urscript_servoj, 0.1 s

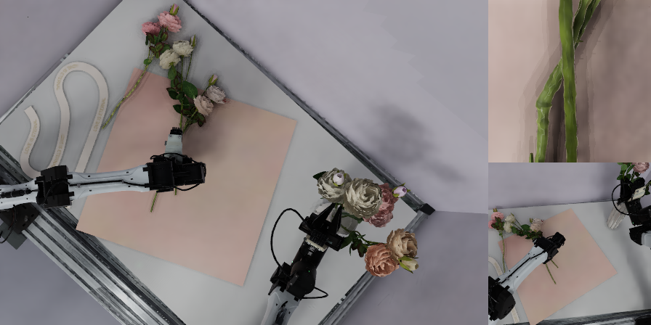R joints 8 121 80 66 -6 -10, 591 -286 344, 88 25 40, -18 96 -20, 11. L joints -42 150 133 -69 -18 -79, 417 102 16, 27 22 -94, 58 -81 -2, 23. Camera 460 -122 1350, 6 5 -100, 66 -75 0
servoj([0.1444, 2.1167, 1.3883, 1.1511, -0.1044, -0.1715]) # right
rq_move(225) # right
servoj([-0.7417, 2.6219, 2.3177, -1.2054, -0.3208, -1.3831]) # left
rq_move(193) # left

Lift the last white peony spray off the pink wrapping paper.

servoj([0.1302, 2.1426, 1.2982, 1.2997, -0.0254, -0.0667]) # right
rq_move(255) # right
servoj([-0.7323, 2.5998, 2.2839, -1.1371, -0.3239, -1.3836]) # left
rq_move(195) # left
